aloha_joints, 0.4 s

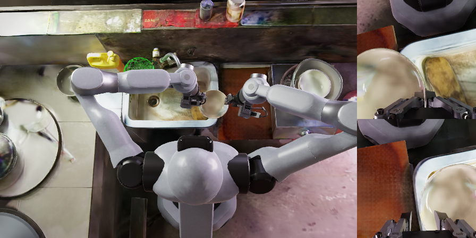R joints -98 -41 57 131 1 15 -43, 316 -150 192, 8 25 -97, 16 95 26, 35. L joints 139 58 -99 -115 4 -17 59, 335 -16 159, -3 -20 -98, 17 97 -20, 3. Camera -28 -6 1487, 21 7 -98, 1 -100 -6
[2.425, 1.018, -1.736, -2.001, 0.065, -0.303, 1.029, 0.03, -1.713, -0.707, 1.003, 2.294, 0.011, 0.270, -0.753, 0.39]

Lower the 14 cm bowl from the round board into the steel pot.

[2.425, 1.018, -1.736, -2.001, 0.065, -0.303, 1.029, 0.00, -1.802, -0.740, 1.005, 2.288, -0.032, 0.219, -0.707, 0.00]
